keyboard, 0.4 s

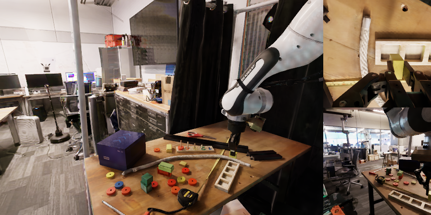R 330 405 684, 0 100 0, -59 0 -81, 15. Camera 487, -1 25 97, 100 3 0

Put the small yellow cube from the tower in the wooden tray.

> f21 x15
